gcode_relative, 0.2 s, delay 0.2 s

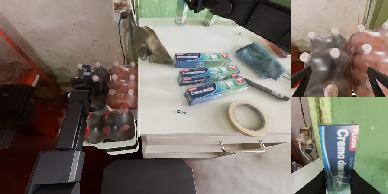R 797 -136 125, 74 66 -10, 67 -75 4, 35. L 609 272 -172, 84 9 -53, 1 -99 -15, 99. Base. Camera 218 25 341, 51 -1 -86, -1 -100 1

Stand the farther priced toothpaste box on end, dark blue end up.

T1 G91 G1 X2.6 Y-2.0 Z-1.7 A0.7 B-0.8 C-0.6 S29.7
T2 G91 G1 X0.0 Y0.0 Z0.0 A0.0 B0.0 C0.0 S99.0
